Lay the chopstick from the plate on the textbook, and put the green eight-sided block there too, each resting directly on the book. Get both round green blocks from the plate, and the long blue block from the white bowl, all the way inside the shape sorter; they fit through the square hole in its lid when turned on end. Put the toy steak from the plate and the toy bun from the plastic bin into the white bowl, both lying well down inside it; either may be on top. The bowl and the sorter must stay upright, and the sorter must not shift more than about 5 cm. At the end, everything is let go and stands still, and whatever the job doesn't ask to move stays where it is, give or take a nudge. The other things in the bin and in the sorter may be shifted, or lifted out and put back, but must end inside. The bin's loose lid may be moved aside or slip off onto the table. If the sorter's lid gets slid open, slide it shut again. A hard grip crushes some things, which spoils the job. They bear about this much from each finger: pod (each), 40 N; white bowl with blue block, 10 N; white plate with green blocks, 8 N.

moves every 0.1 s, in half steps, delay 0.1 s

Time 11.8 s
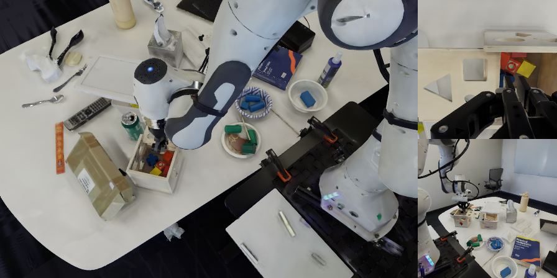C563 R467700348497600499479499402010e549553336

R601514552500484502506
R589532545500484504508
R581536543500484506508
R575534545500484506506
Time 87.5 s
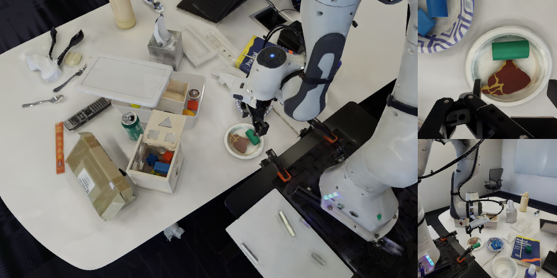C563 R537718374501600501542501409078e567553355

R522510499498490500500
R518510499498490500500
R516510501498490502500
R514510503498490502500
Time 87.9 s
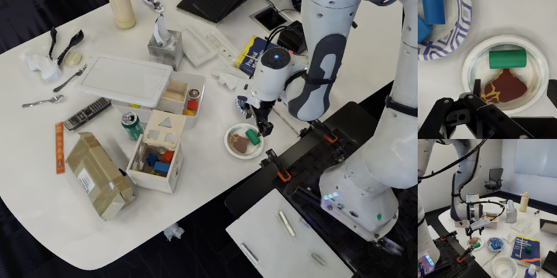C563 R540720374501600500544500410078e566554356

R512510503498490502500
R508508503500492502500
R502504502500494502500
R500502500500494502500e498504502
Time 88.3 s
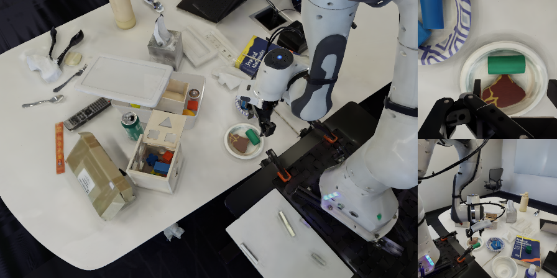C563 R542721375501600500546500411078e565555357

hold
hold
hold
hold
